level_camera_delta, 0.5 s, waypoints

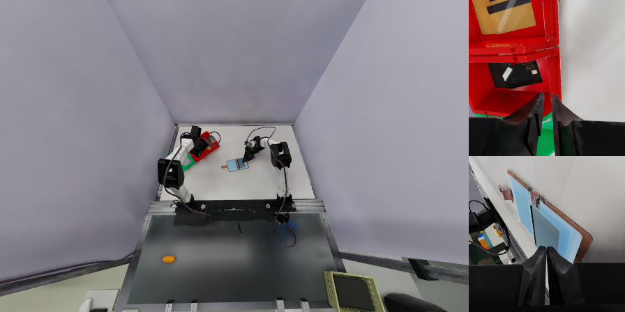R 77 928 514, -79 58 -19, 56 82 13, 0. L -247 835 546, 18 91 37, 59 20 -78, 12. Camera 954, 0 86 51, 100 0 0

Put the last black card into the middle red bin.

R510528496501499490500 L587509504497469454499
